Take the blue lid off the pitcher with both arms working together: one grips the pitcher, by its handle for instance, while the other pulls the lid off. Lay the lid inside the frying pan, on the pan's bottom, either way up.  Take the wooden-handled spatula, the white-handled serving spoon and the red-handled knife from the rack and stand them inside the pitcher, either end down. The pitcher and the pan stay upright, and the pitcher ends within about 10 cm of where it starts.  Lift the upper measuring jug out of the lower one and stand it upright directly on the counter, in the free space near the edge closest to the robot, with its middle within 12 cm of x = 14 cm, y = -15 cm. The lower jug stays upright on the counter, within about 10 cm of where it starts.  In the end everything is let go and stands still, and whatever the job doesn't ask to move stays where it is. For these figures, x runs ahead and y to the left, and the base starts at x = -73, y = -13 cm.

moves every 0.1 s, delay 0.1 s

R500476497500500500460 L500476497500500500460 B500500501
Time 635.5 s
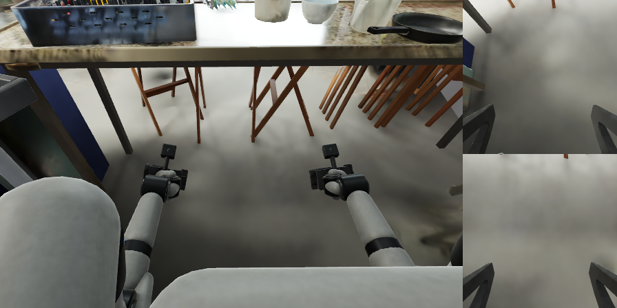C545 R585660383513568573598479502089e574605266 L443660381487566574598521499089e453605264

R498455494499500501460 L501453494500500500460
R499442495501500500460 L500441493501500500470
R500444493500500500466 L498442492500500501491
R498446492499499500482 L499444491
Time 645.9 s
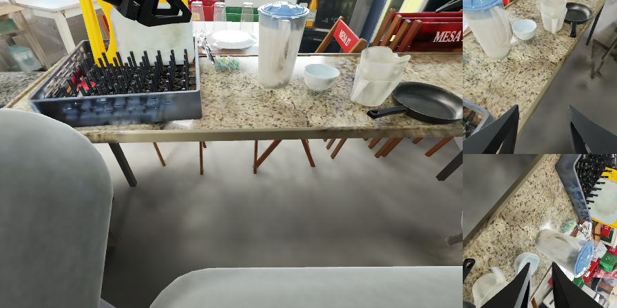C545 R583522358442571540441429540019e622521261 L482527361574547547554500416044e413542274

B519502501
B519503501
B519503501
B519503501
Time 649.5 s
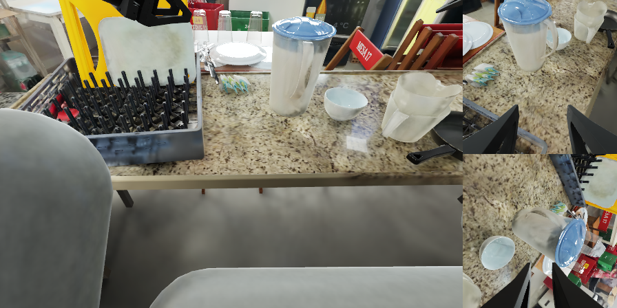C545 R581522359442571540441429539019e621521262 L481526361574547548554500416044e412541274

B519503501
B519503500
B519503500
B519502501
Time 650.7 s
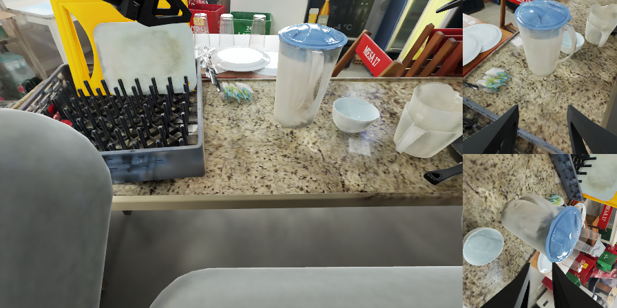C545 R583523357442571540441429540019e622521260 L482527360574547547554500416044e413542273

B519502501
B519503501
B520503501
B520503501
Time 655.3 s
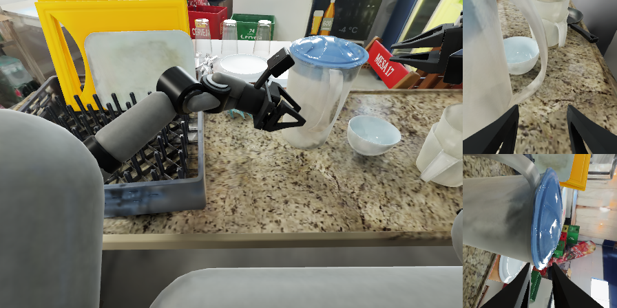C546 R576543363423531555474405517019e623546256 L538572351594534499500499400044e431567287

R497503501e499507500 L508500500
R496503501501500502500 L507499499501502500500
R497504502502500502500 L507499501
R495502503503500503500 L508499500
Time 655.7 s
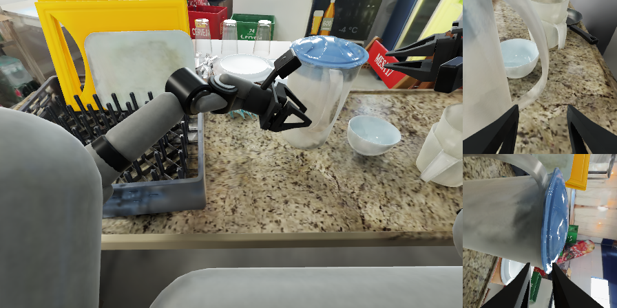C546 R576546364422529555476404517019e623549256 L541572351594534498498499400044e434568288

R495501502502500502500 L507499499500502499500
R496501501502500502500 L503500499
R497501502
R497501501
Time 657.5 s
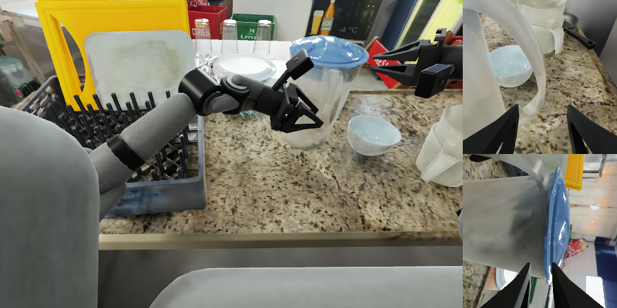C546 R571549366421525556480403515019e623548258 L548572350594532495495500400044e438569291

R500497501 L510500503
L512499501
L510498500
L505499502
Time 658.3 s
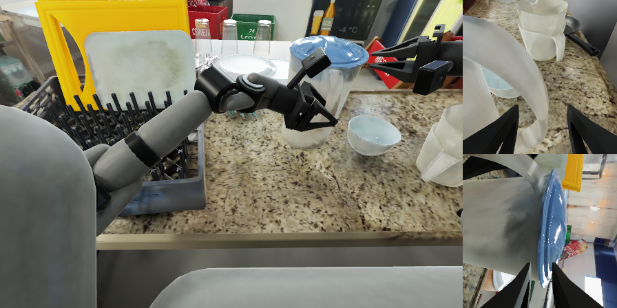C546 R571548367421525556479403514019e623546259 L554571350594532495495500400044e443570294

L503499502
L501500502
L500501502500499501460
L500500502500499501460
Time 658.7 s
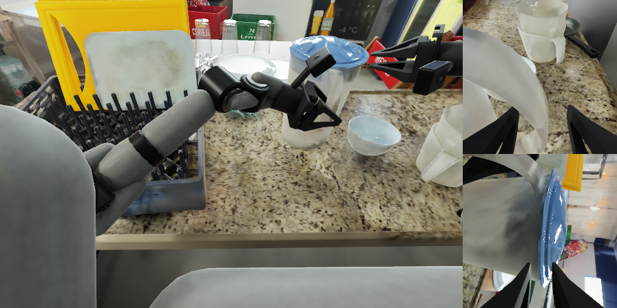C546 R571548367421525556479403514019e623546259 L556571350595532495495500400037e444570294

L499500502500499501470
L499500501500499501490
L499501501499499501491
L499500501499499500491
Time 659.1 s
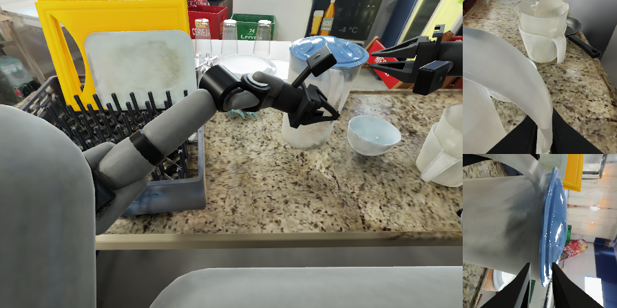C546 R571548367421525556479403514019e623546259 L556571350594533496495500400009e444569295

hold
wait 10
R499500501
R497500502
R496499503
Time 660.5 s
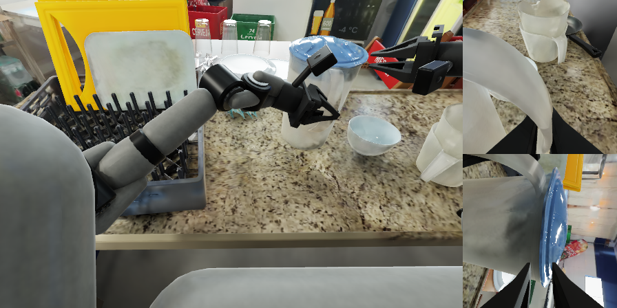C546 R570548367421525556480403514019e623546259 L556571350594533496496500400009e444569295

R496498503
R495497502
R495498502
R495499502
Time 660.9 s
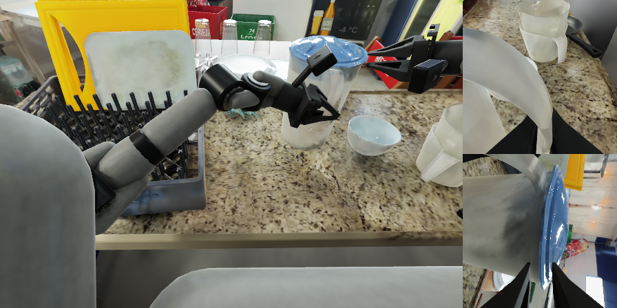C546 R569548368422526556479403514019e622544260 L556571350594533496496500400009e444569295

R495498502
R495497502
R495498502
R494499502
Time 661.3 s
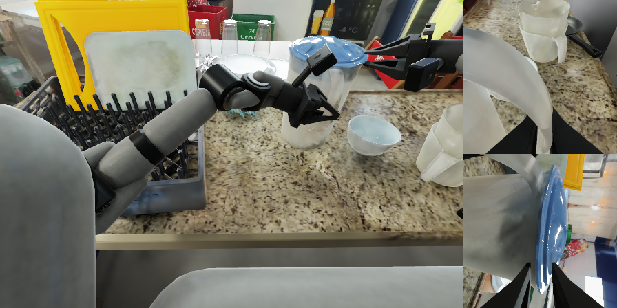C546 R568548369421525557479403514019e622545261 L556571350594533496496500400009e444569295

R494499502
R500500500
R500500500 L502499498
L502499498
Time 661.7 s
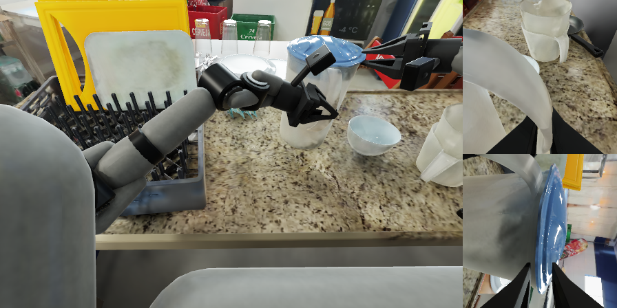C546 R567548370421525557480403514019e622545262 L555571351594533497497501400009e444569295

L502498498
R499500500500500500480 L501499498
R500500500500500500480
R499498499500500501493 L501499498
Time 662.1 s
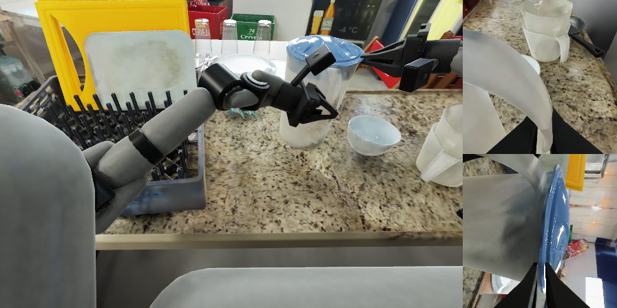C546 R567548370421525556479403514006e622545262 L555571351594533498497501400009e444569295

R499500500500500500495 L501499498
R500500500500500500495
R500499500500500500495
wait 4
R500497500
R500494500
R500488500
R500481500
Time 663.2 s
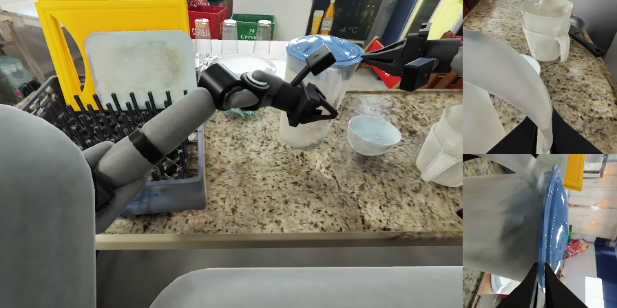C546 R567548370421525556479403514006e622545262 L555571351594533498497501400009e444569295

R500473500
R500468500
R500467501
R501467501
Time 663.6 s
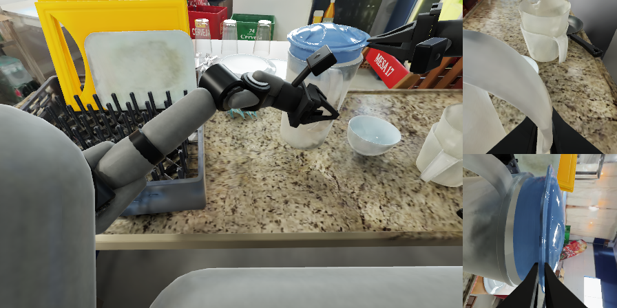C546 R566539370421525556480403514005e622540262 L556571351594533497496501400009e444569295

R502477501
R502491501
hold
hold
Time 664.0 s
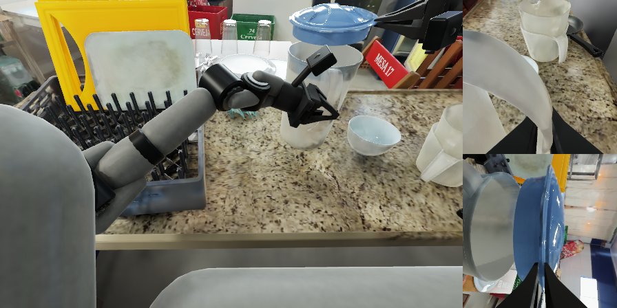C546 R566531370421524556479403513005e622536262 L556571351594533497496501400009e444569295

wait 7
R514495499499502501496 L500499501500500501532
R529490498499504502496 L500499501500500501532
R530492499499504501496 L500499501501500500525
R527499498497503502496 L497497500501500500506
R530499497496503502496 L495495500
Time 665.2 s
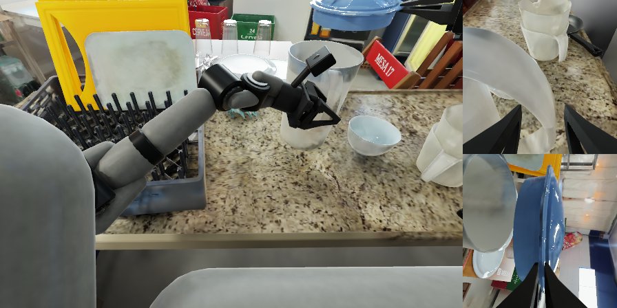C546 R576526370424524560481403515005e622534260 L555571351594534497496500400039e444569295

R529492498499503503496 L494496501
R528492498499502503496 L486492500
R530489497499503502496 L478489499
R528489498499503502496 L478490500
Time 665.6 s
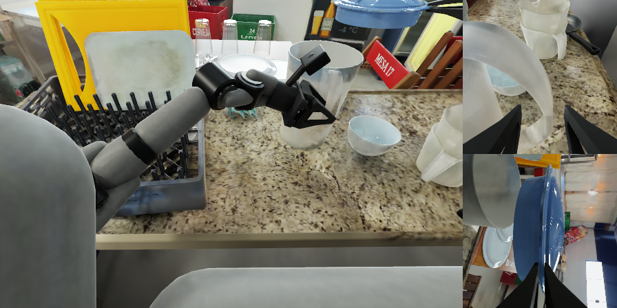C546 R589525370426524563485403520005e623537259 L551570351594534496496500400039e441568293

R526491494500503501496 L476492500
R531497493498505500496 L471490498
R529494493499505502496 L472490501501499501500
R529506491497506501496 L474494502499498504500
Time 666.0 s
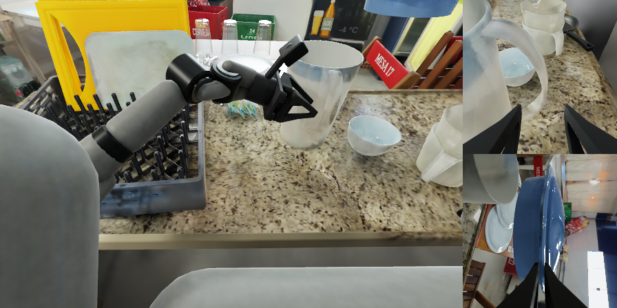C546 R601520367430524567487403521005e623540259 L541566351594534497497500400039e434566290

R531510488497507499496 L473495503497497506500
R533510486497508500496 L471495505497497507500
R533513486496509500496 L472496507497496508500
R532513485496509499496 L472497507497495510500
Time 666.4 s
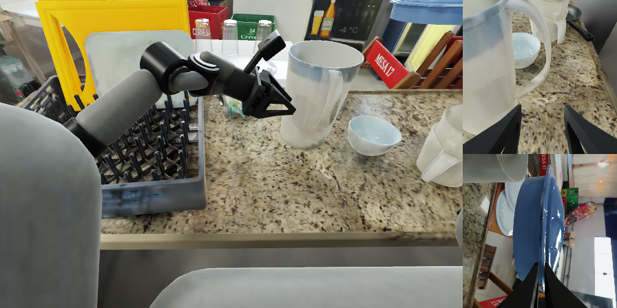C546 R613523363438529573488405527005e623547256 L530566352591541499501494400039e428561287

R533514485496509498496 L472498508496495511500
R521511491498505499496 L482496506498497507500
R522510491498505499496 L482495507498497507500
R527511487497507498496 L475499509496495509500
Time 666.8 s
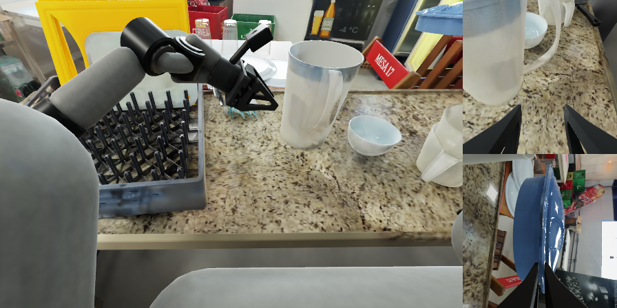C546 R624526358446533577489406532005e622553253 L521565353586551501507489401039e425553287

R534512483496509498496 L469499512495494511500
R521510490497506499496 L482496507498496507500
R521510491497506499496 L482496507498496507500
R527510487497508498496 L476498509496495510500
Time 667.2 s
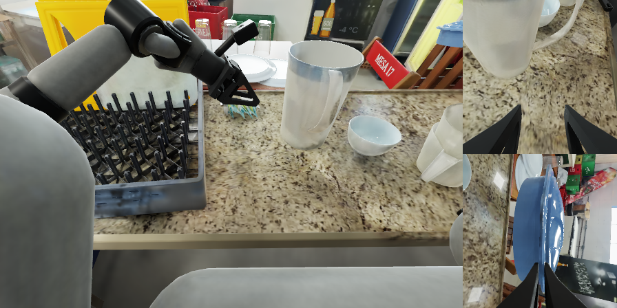C546 R634530354454537580490408537005e621556251 L512565356579561503515484402039e423546287

R534510484497509497496 L470499511495494512500
R522510490497506499496 L481495509499496507500
R520510490497506498496 L481496507498496507500
R526509486497507497496 L474499508496495509500
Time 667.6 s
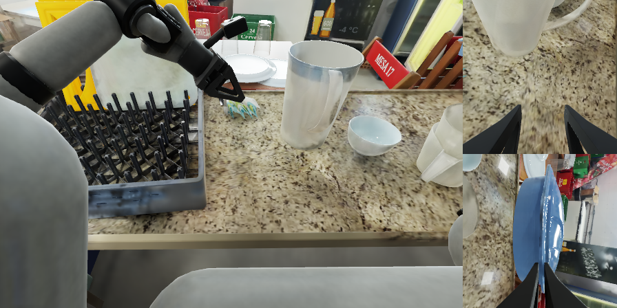C546 R645533349463542583492410542005e621557250 L504565359572570503522481405039e423540287

R533511483497508498496 L467500512495493511500
R522510489498506499496 L480494509498496507500
R520509490497506498496 L480493508498495506500
R525509487497507497496 L472495509496493507500
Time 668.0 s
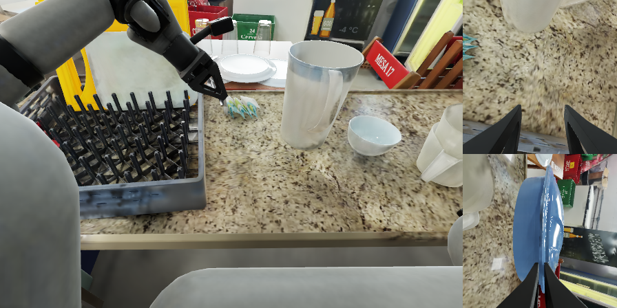C546 R656537344472546585494411546005e621558249 L494566362564577502531477408039e423533287

R532510484496508497496 L464494512496491509500
R520508489497505498496 L478492508499494506500
R519507490497505497496 L478491508498494505500
R525507488497507496496 L470492510496492506500
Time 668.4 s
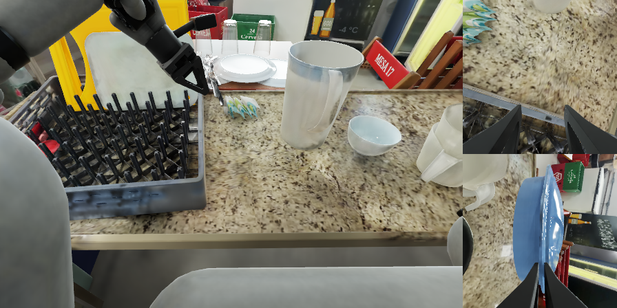C546 R666540339482550585497414550005e621558248 L483565365556583503542475413039e424528286

R532510484496509497496 L463491513496489508500
R520506490498505498496 L477490509499494505500
R518504491498504498496 L478491509499494505500
R522507488497506497496e502491497 L471492510497492506500
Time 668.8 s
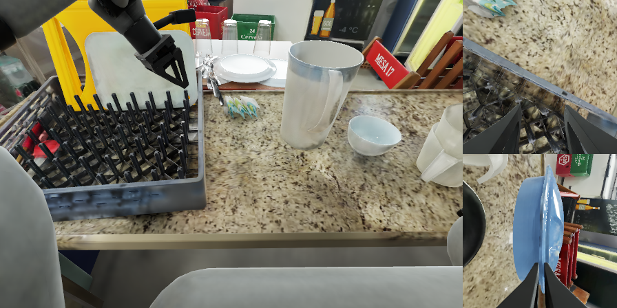C546 R676544334491554584499416554005e621557249 L471563368549587504554474420039e425522286

R528510485496508497496e502492497 L464490512496490507500
R517509491497505497496 L478490508498494505500
R508511493498503498496 L481490508498494505500
R504511493498502498496 L474492508497492506500e516479503
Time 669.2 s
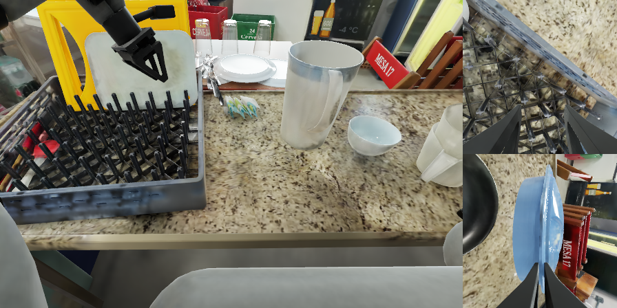C546 R685548330500558582502418558005e621555248 L459562371542591504564474428039e428517287

R505515490498503499496 L465490510497490507500e519477504
R504514493499503499496 L478487509500495505500
R496515495 L483490503501496504490
R489518495499500500496 L476497498500495504490
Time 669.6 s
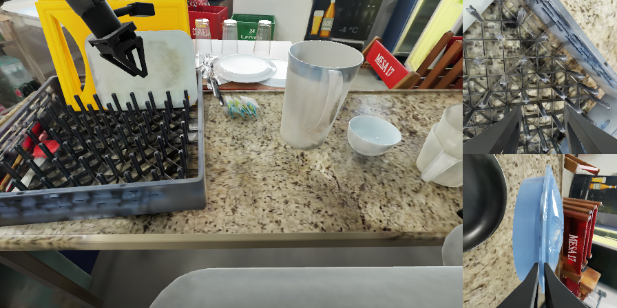C546 R686552327504559581503419559005e621558245 L447560373535594505575475438037e433511288

R489522493 L467500496499493505495
R490524491498501500496 L463502490500492505500e493489486
R489522492 L466503484502493504500e487490480
R488521493499501500496 L466500484504493504500
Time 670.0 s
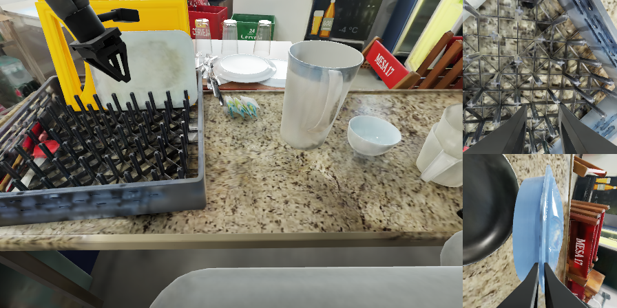C546 R681560325504561579503421561005e618565240 L437563370529595505581478445029e431509285

R493515494 L476498489503495503500
R493513495 L478502488502496503500
R491513495 L474505486502495503500
R490517494 L467507482502493503500
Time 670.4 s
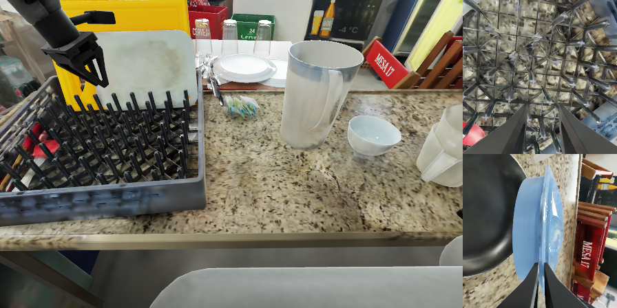C546 R678566323504562579503421562005e615570235 L427563364524596511585484450029e426508277

R495513494499501500496 L474504487502494503500
R496508496 L476503486502495503500
R495504498 L475504485502496503500
R495505498 L467506482502494504500
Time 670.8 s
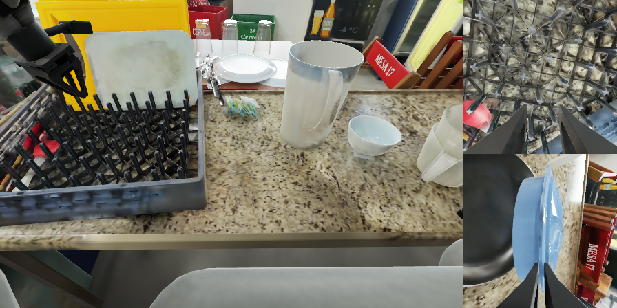C546 R675571321504562578504422562005e613574232 L417566358520597515589488456029e421508270

R498505497 L475504488502495503500
R499502498 L478504488502496503500
L476505487503497503500
L468506482503495504500
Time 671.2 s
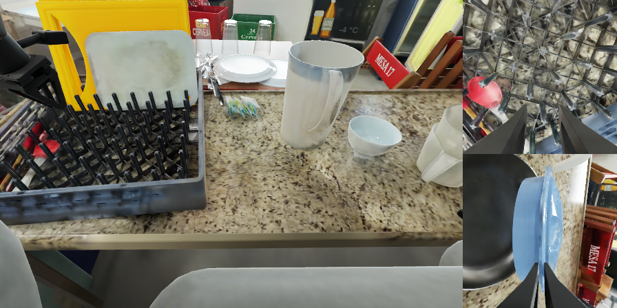C546 R674573321504563578504422563005e612575231 L406568352516597518593492463029e418508264

L475503487502495503500
L480504489502496502500
L483504491502497502500
L479504488502497503500
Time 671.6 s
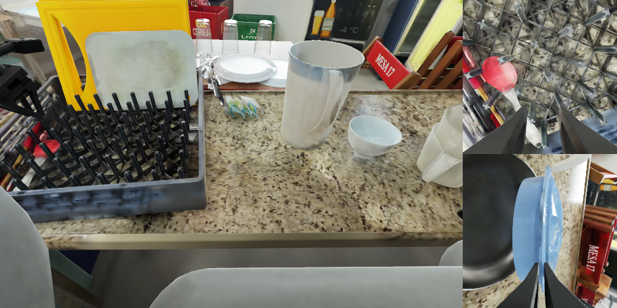C546 R674573321505562578504422562005e612575231 L397570346511597522595495470029e416507258

L483502491502498503500
L487502494501498502500
L492501497
L493501498501499501500
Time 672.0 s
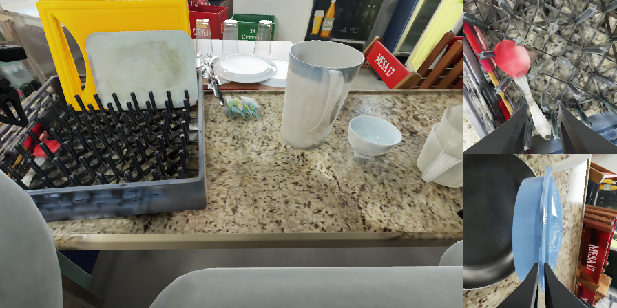C546 R674573321505562578504422562005e612575231 L391572342508597523596498474029e415507255

L493500497
L492500497501499502500
L492500497
L492500497502500501500
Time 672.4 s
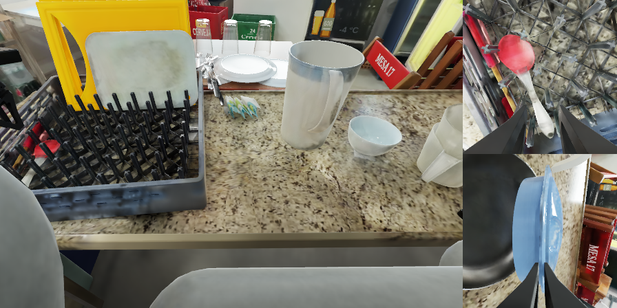C546 R674573321505562578504422562005e612575231 L389573341507597523597499475029e415507254

L493500498
L495500499
L499499501
hold
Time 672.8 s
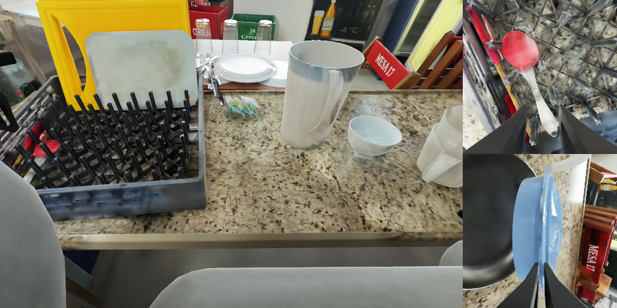C546 R674573321505562578504422562005e612575231 L387573340507597524597499475029e415507253

L499498502
L498498502
L499498501
hold
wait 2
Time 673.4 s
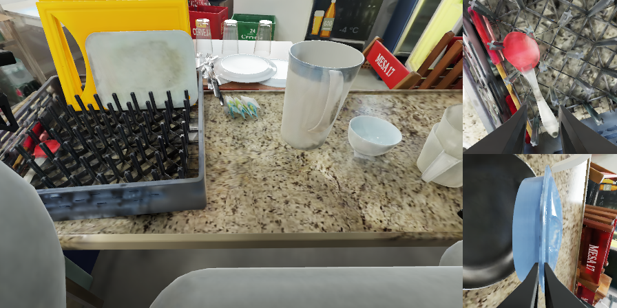C546 R674573321505562578504422562005e612576231 L387573340507597525597500475029e415507253

hold
R500509500 L498505500497493501500
R501519500 L497510499494486500500
R500526499 L499514500492484499500
R500527498 L500514501493484499500
R500522496 L500514500493484499500
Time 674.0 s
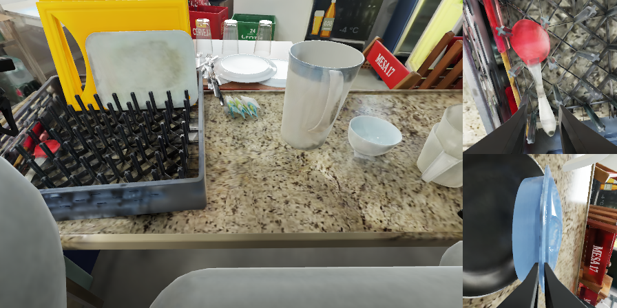C546 R675579321505562578503421562005e611577230 L385577340502598519600500493029e415509259

R499519495 L499514499492484499500
R499516493 L500514500492485499500
R499514492 L501515500493485498500
R499510494500500500518 L502515500493484498500
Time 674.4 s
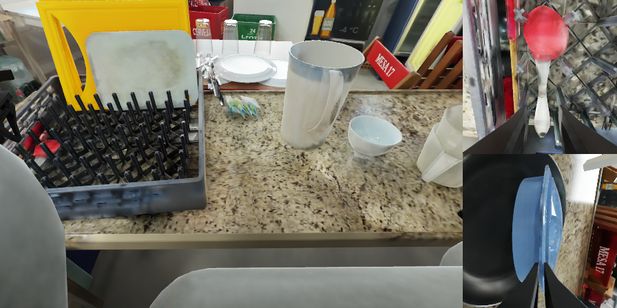C546 R675586319505562578504421562005e609579229 L383582339499600509599500517029e417514268

R500509495499500500518 L500514499492484499500e516507531
R499510494499500500514 L503509500495492499500e514501522
R499511493 L508502503
R499507490500500501514 L506493506
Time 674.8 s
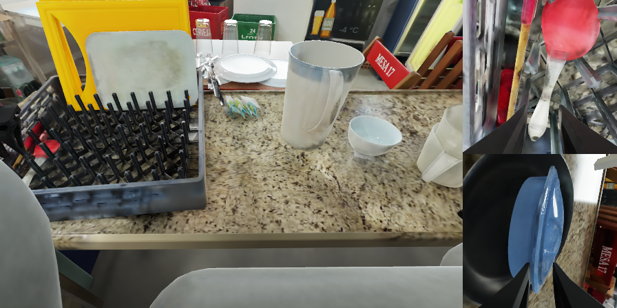C546 R675589316506562578503421562021e608581228 L382589337499600499594501534029e421518277

R499502488500500501514e495505499 L503496502
R496491486500498500518e496503499 L502499500
R493482486501497500511 Le506495505
R489471494503494499506 Le508494505
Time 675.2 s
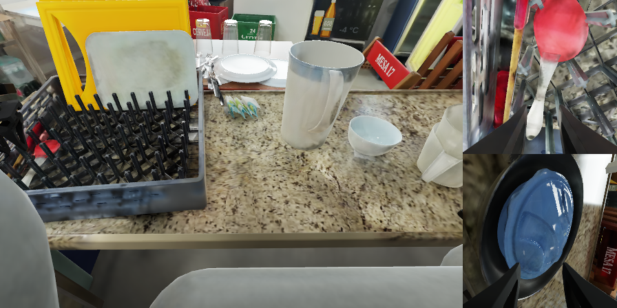C546 R673589311505562578503421562041e606582226 L382588338499600500594501533029e421517277

R485469498503491498500 L502496504
R485473500502491498500 L502496505
R486474502502492498500
R488480502501493499500e504495505
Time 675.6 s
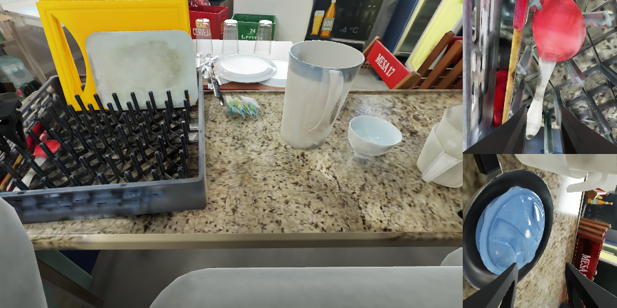C546 R667576310497557582494418556044e608580225 L383587339500600501594500533029e423515278

R490482501501494499500e504496506
R493484501502495499500 Le508494505
R494485502502496499500 Le509494505
R496490502501497499500 L501496502
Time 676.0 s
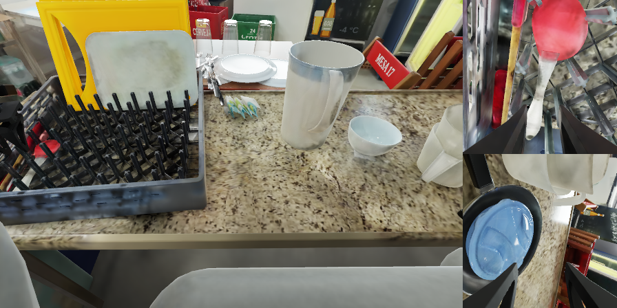C546 R663570310491555583489417554044e609578226 L383588338500600500594500534029e424515279

R496492501500497499500 L501497502
R497492501 L499500498
R497492501500498499500 L499501498
R497493501501497500500 Le507496505
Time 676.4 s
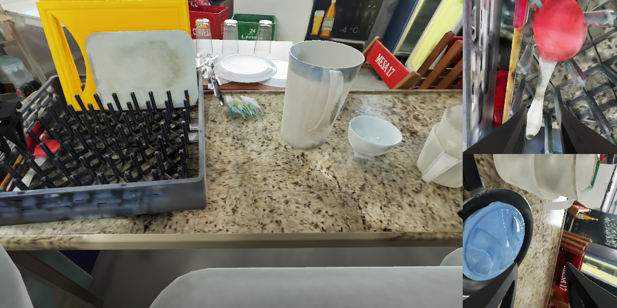C546 R662566311489553584486416552044e610577226 L383587338499600501594500533029e425514279

R497493501 Le508496506
R498495501499498500500 L502497503
R499498500 L501497502
L499500498
